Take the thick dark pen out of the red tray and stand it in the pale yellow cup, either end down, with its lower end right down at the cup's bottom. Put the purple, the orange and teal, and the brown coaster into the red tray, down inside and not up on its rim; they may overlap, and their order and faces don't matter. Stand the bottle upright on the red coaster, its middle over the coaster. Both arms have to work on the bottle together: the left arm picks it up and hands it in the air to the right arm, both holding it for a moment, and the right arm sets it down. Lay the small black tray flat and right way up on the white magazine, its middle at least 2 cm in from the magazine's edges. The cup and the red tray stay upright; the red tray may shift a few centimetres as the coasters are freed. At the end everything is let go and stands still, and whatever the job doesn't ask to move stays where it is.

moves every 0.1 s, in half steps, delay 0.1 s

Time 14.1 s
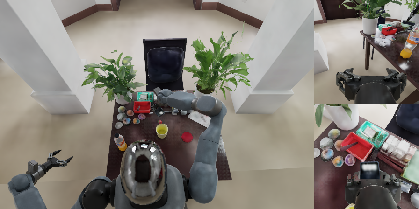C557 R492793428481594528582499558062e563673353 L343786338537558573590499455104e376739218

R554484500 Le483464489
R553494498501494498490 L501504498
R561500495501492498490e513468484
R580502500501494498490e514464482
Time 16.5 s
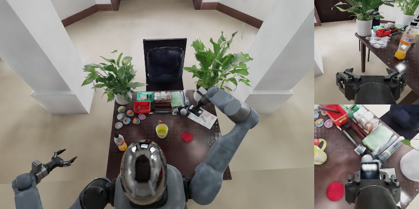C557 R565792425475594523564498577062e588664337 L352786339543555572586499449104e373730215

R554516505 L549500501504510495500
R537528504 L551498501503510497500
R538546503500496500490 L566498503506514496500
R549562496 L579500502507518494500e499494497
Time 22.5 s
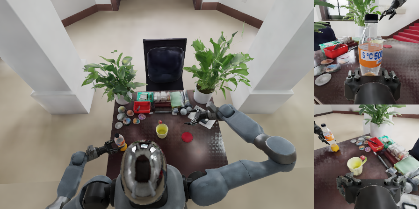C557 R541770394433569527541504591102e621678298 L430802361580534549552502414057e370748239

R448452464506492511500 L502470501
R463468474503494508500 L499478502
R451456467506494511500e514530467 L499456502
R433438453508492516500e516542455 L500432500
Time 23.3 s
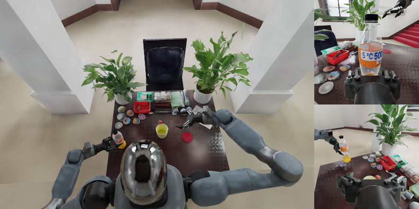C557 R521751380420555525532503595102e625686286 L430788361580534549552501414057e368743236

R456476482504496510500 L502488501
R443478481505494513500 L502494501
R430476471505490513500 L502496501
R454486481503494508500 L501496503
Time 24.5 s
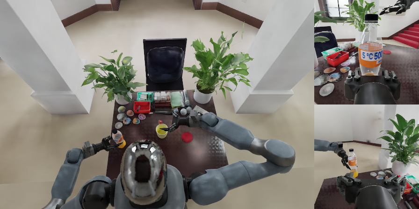C557 R496745375410538521523500597102e622682298 L430786361580534549552502414057e368743236

R486506503501498503500
R488502504
R490504504
R488504504501500503500
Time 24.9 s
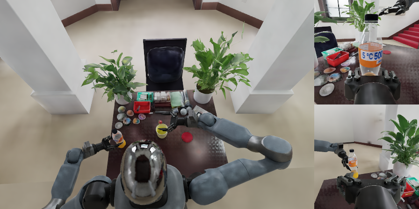C557 R493746375409537520522500598102e620681302 L430785361580534549552502414057e368743236

R488504504
R493504501
hold
hold
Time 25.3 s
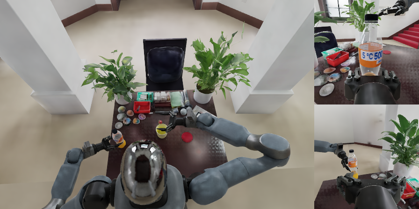C557 R491747375409536520522499598102e619681304 L430785361580534549552502414057e368743236

hold
L516486504
L529472509
L545458516501504498490
L553456519
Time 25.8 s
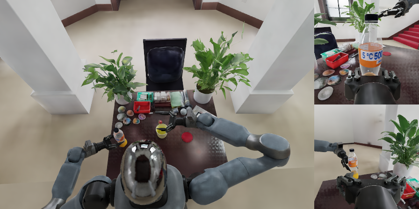C557 R491747375409536520522499598102e619681304 L434782362580534549551501414057e367743237

L556456521
L562462519502502501490
L565468520
L566472523500504500490
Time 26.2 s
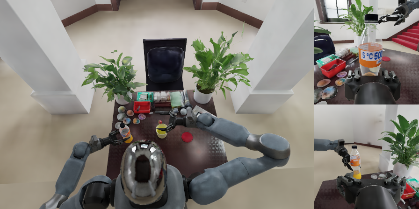C557 R491747375409536521522499598102e619681304 L446774367581534548550502414057e367746243

L545480516
L546486519
L558494522
L573490523500504500490
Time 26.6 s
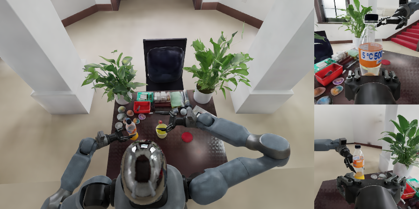C557 R491747375409536521522499598102e619681304 L456771371582534547549501413057e368750250

L549492518
R488504502502500501493 L546492519
R479508504502500501493 L557496523
R473510502500498500495 L573492523
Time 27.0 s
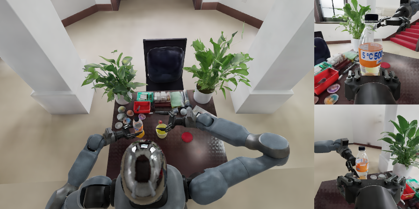C557 R490747376409535521522499598099e618680306 L468770375582535545548501412057e371755258

R458514507 L558492522503502499490
R449520514 L543494516
R451520510 L528500516
R462516508e480512537 L516502509e497496518
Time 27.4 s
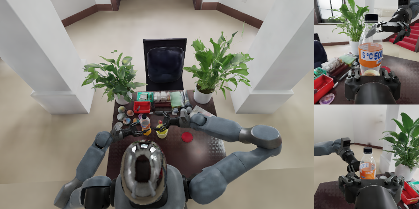C557 R481750377409535520521499598096e614679315 L479769378583534545547502412057e376760265

R469512507e486516529 L503502503e487488512
R475512507 L497504501
R480510507 L499502502
R489504506
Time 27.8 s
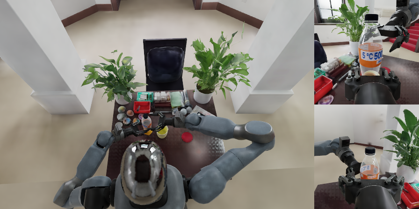C557 R474753378409535520521499598096e610681321 L480769379583534545547502412057e375760267

R491504505 Le486488507
R491504507 Le484484508
R489504506
R489504506
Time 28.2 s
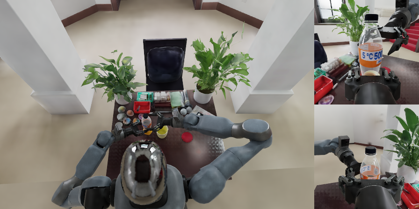C557 R472754378409535520521499598096e609681324 L480769379583534545547502412057e373758268

R489504506
R491504505
R496500505500500500460 Le486486507
R500500504500500500460 Le486486507
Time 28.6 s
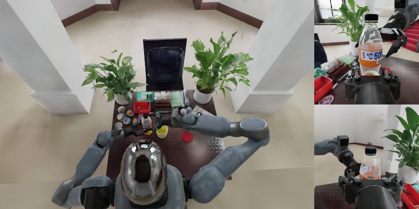C557 R470755379409535520521499598092e607681326 L480769379583533545547502412057e373758268

R501500503500500500460
R501500503500500500472
R501500503500502500478
R501500503500502500478
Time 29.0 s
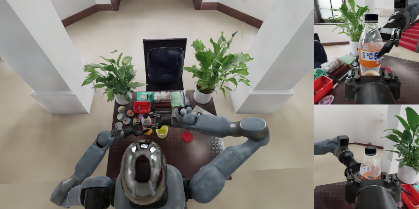C557 R470755379408535520521499598063e607681326 L480769379583534545547502412057e372757268

R501500503500500500478
hold
hold
hold
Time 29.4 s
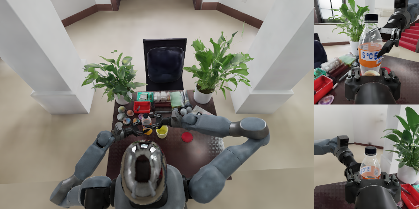C557 R470755379408535520521499598063e607681326 L480769379583534545547502412057e372756268

hold
L500500500500502500539
L500500500500502500539
L498502499500500500534
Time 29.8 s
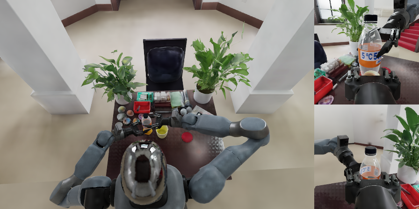C557 R470755380409535520521499598063e607681326 L480768379583533544547502412071e372756269

L497504501497500501515
hold
hold
hold
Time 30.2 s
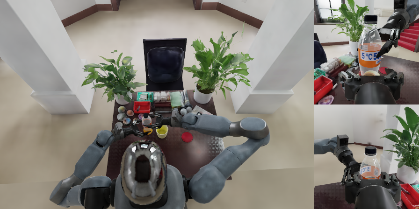C557 R470755380409535520521499598063e607681325 L480768379583534544546502411095e371756269

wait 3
R522500500500504500490 L484494491
R542500502500508500490 L466486482
R563500504500512500490 L452478476502496501500
R570500503500512500490 L447476470499494502500
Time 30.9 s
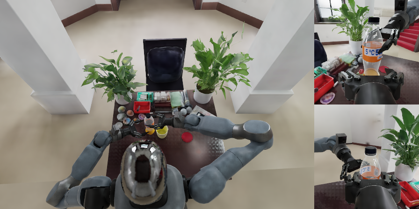C557 R476755380409535524525499597063e611682321 L475767377583534544547501412095e368752266

R575500502500512500490e546526424 L446474467498496504500
R544500503500508500490e529522451 L469484481e470454477
R542496504499508502490 L480490490495492507500e475462488
R558496502500510500490 L478494491492484510500
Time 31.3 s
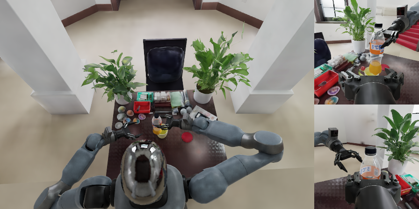C557 R488755380411535530531499595063e618685308 L466764373580537547550501414095e362743259

R577500508500514500490 L477484488491484511500
R550500503500508500490 L485490489494490509500e476458495
R550500503500508500490 L491492507497490507500e477462514
R563498504502512501490e521528428 L491504518492486510500
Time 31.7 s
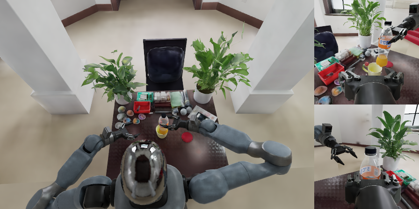C557 R500755381413535535537499593063e623688296 L462762372572545553559499419095e358737257

R578500506500514500490e521532418 L491502522491484511500
R550498503499508502490 L498496516495488507500e491488529
R552498506502510501490 L502500522495488507500e489482539
R565500505500512500490 L495510533492484510500
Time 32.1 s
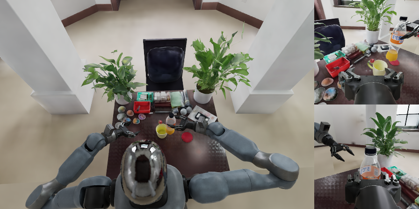C557 R512755381416535541544499590063e626692284 L460764376563553557568499426095e357735263

R577498508500514500490 L499508539492482510500
R553496509502510501490 L495506528496488509500e483458552
R555502509502510501490 L492510531497488507500
R565506505500510500490 L492518540495482507500
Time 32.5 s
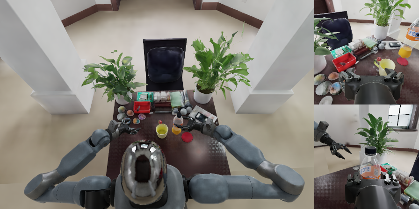C557 R524755382419535547550500586063e627696272 L459766383553560560575499434095e355729274

R581508509501514498490 L494520545495480507500
R555504509501510498490 L499512530498488504500
R546520508500508500490e499494487 L499516530498486504500
R552536506502510501490 L495526539498478504500e519518544
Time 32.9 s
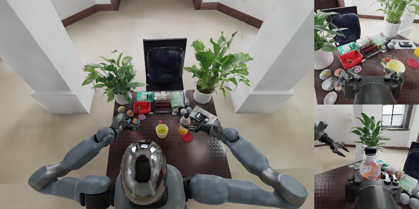C557 R536757383423535553556499583063e626698265 L457770390543563565583501444095e356729283

R563554504498512499490 L499530545498478504500e523524548
R544538503498508499490 L499520530499486502500
R529546503 L499522530500484500460
R521562502500504500490 L495532539503478499460e521516534
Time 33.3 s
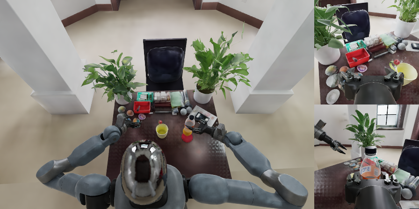C557 R544764383425535557560499580063e626696265 L456775398532565569590502456091e360733290

R524580499 L499542539503478499460e523516540
R516554498 L495526528502486501478
R510544502 L498530532503482499490
R505546504 L494542547507474499500e533530535
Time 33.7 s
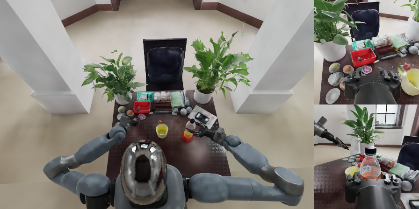C557 R547776383426535558561499579063e627695272 L455781405522563574595503469048e364737296

R505550498 L500548537503478497500e531524534
R507534499 L494536536504480500500
R504518502 L495526539504482500500
R504512502 L501530529503486499500
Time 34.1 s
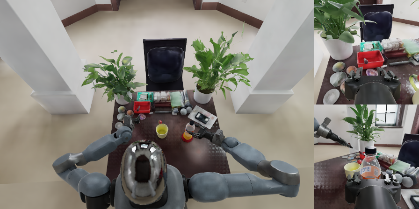C557 R547783383426535558561499579063e627694278 L454789413511560579599502485046e370743302

R504512500 L496524524503486499500
R504510502 L500520517503490499500
R504506502 L503512510
R504506502 L501510509500496500500
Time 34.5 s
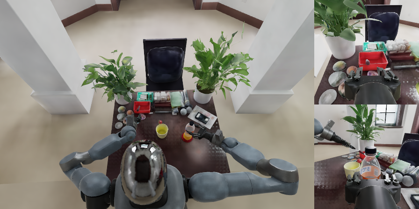C557 R547784383426535558561499579063e626694280 L454793418505558581600502493046e375747304

R504508502 L502508512501494498500
R502510501 L502508512501494498500
R504510502 L500508511502494501500
R504510500 L500506511502494501500
